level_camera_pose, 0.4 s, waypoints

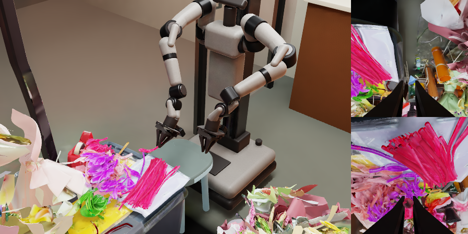R -72 1141 1450, -45 76 -47, 67 -7 -74, 9. L 122 1085 1342, -25 91 -34, 78 -2 -63, 14. Camera 1277, 0 56 83, 100 0 0
R482785612455576453567493426009 L531771585475591466578498437014

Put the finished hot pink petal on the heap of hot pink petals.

R454778631445577467572523434000 L506773594481590460589499455014
